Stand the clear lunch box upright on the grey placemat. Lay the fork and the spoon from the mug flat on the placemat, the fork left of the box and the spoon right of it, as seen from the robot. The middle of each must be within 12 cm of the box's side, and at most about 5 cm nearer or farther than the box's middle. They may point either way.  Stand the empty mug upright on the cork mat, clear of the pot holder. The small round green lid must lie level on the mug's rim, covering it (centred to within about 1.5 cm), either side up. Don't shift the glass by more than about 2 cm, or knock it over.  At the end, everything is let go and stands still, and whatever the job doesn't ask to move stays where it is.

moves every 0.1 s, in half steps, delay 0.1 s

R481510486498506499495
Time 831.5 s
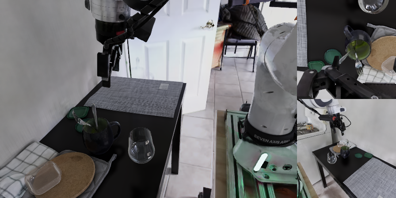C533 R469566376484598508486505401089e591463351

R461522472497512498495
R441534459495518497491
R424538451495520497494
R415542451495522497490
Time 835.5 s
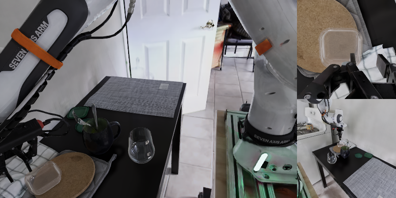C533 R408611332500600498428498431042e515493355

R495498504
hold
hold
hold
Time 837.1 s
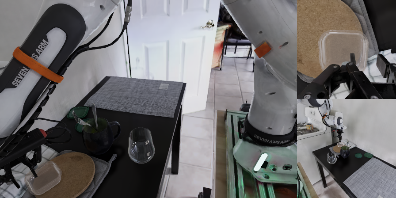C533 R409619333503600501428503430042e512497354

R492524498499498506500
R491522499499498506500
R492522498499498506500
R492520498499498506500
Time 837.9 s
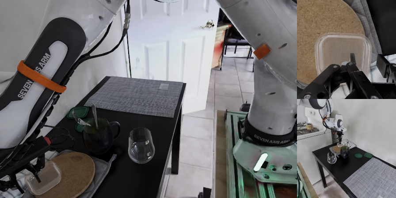C533 R410624333503600501429503430042e510499354

R490506497
R489506498
R489506498499498506460
R491506499499498506460
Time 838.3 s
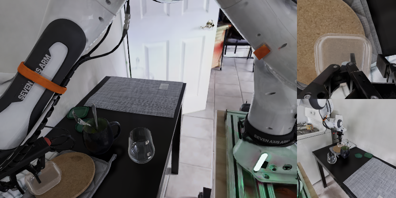C533 R410625333503600501429502430040e510500354

R494506499498498503462
R498504499499498502471
R500502500499498502481
R502498501500498500490
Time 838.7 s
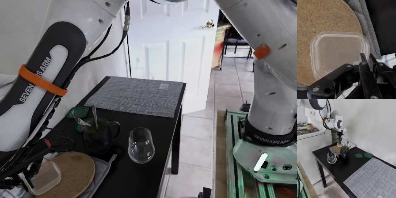C533 R408625332501600500429501430009e510500354

R503498499500498500493
R504500500500498500493
R504500500500498500493
R504500500
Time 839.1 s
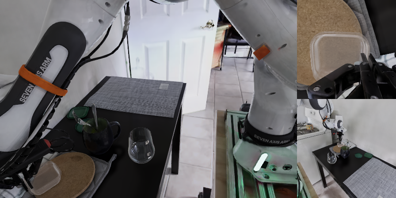C533 R408625332500600500429500430008e510500354

R504498500
R504498500
R503498502
R503498502
R503498502
R503498502
R503498502
R503498502
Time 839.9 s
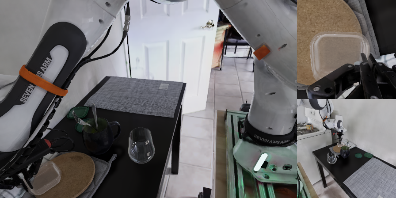C533 R408625332500600500429500429007e510500354

R504498500
hold
hold
hold
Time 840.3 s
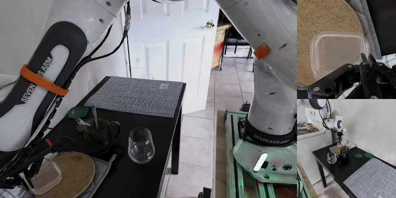C533 R409625333500600500429500429007e510500354

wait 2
R498480499
R498462499
R514432499498498499493
R532410501499496497493
R560398509499492495493
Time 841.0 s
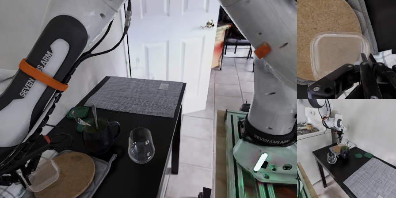C533 R408621333498600501430499429007e512497354

R582394515499492495493
R595406525497492493493
R600420533497492493493
R602434541495492492493
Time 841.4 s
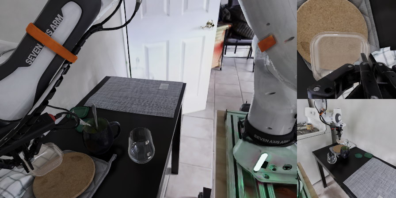C533 R415607335498600502433500426007e521486355

R598446543497492493493
R595454548496492495493
R590458548496492495493
R586464550495492497493
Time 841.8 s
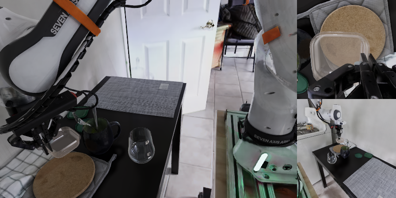C533 R427600343500600502436501423007e532477357

R581468552496490500493
R576474556496490500493
R571478557496492502493
R567482559496492502493
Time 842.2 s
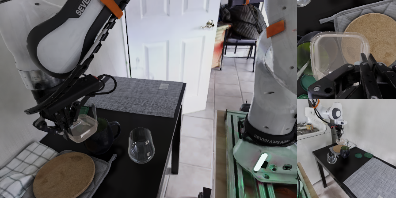C533 R439596353501600502440502420007e542471358

R565486563496492502493
R561488565496492502493
R559490569496492502493
R556492569496492502493
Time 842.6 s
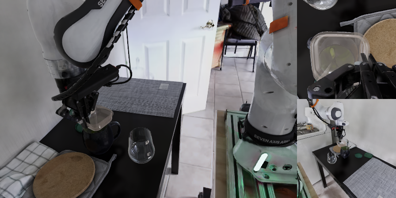C533 R449595363502600501443502418007e550467359

R553494570496492502493
R551498571498490503493
R548500571498490503493
R545502572498492503493
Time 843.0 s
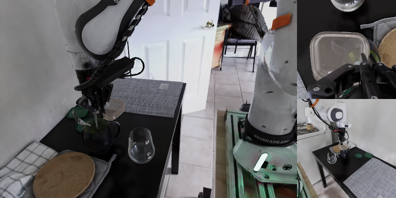C533 R458596375502600501447502415007e556465360

R542504573498492503493
R540506573498492503493
R539508575498492503493
R536508576498492503493
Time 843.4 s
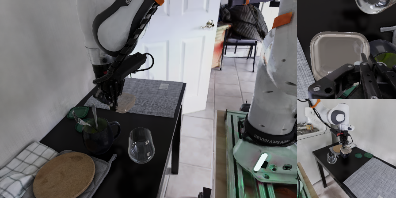C533 R466598386502600501450502413007e560464361

R535510577498492503493
R532512578498490503493
R531514580498490503493
R528516580498490503493
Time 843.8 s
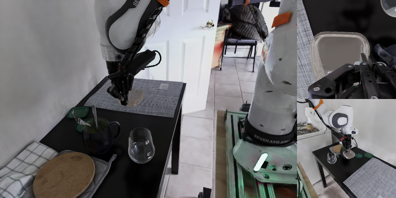C533 R474600398502600501454502411007e562464363

R527518582498492503493
R523522585498492503493
R521526585498492503493
R517530588498492503493
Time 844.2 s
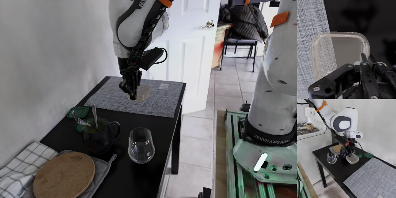C533 R481603410501600501458501409007e562464365

R516534589499492502493
R513536590499492502493
R509538592499490502493
R506540595499490502493
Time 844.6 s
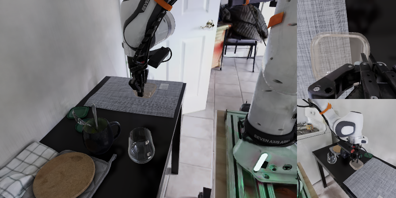C533 R487607421501600501462501408007e560465369

R503540598499490502493
R501542602497492501493
R499546602497492501493
R496548603499492502493
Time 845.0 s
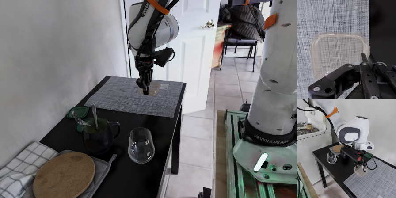C533 R492612433501600500466500406007e556468374

R493552604500492500493
R487542579500494500493
R484544572500494500493
R482542564499494502493
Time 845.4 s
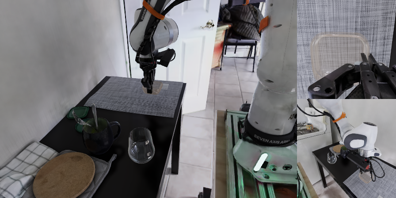C533 R495617444501600500469501405007e552471381

R481542561499494502493
R481536554
R478536543
R475536534
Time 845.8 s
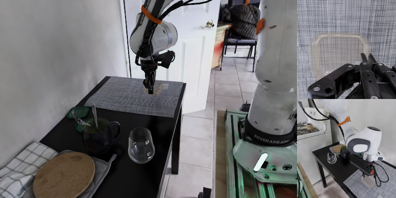C533 R496622449502600500472501404007e548474385

R473534528
R475534525
R475532525
R475530525
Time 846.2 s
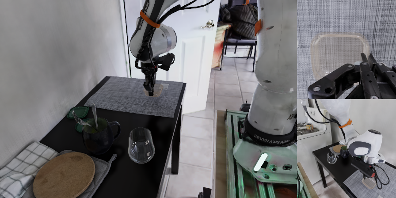C533 R496626451502600500472501404007e546476388

R475524522500498504493
R473520521
R472518518
R473516517
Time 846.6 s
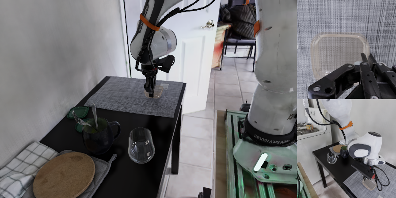C533 R497628452502600501473501404007e545477389

R473514517
R473514517
R473514517
R473512517498500503523
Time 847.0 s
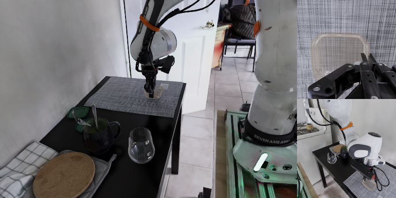C533 R496628452502600501473501404007e544478389

R477512514498500503523
R486510512499500502521
R492506505498500499512
hold
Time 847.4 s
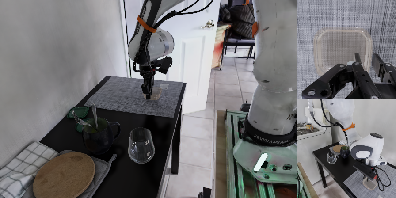C533 R493630454500600500473500404028e543480391

hold
R503496495
R505496496
R505496496
R505496496
R505496496
R505494496
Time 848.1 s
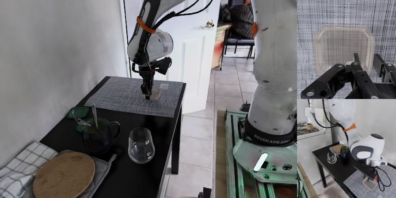C533 R493631454500600500473500404030e542480392

R504494498
R501494498
R501494498
R501494498
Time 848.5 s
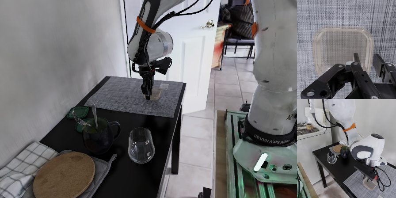C533 R493631454501600499473500404030e543480392

R503496499
hold
hold
hold
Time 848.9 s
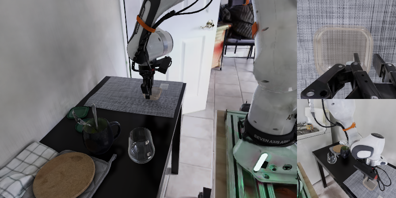C533 R493630454501600499473500404030e543480392

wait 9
R498468499502502501500
R497436498503506502500
R490416475509516505500
R484406450513524506500
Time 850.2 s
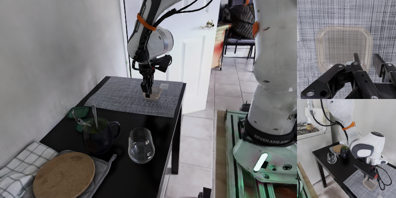C533 R493626454501600501472501404030e544478389

R480418425513530506500
R476432413515530507500
R474446412514532508506
R471454417515532509506
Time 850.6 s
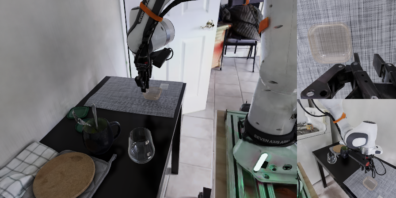C533 R489615445500600508459507409031e551471379

R468458422516532512506
R464460424517530515500
R461460425517530515500
R459460426514530516500
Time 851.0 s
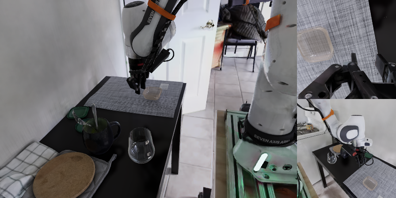C533 R484609433499599516445512417038e556467372

R456460426514530516500
R453462427514530516500
R451464426514530516506
R452464424514530516506
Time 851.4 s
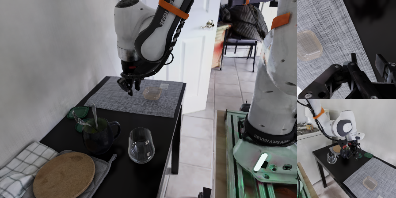C533 R478603422495597524432514428039e561465367

R451464426512530514505
R453464427513530513500
R451464430513530513500
R448464431513530513500
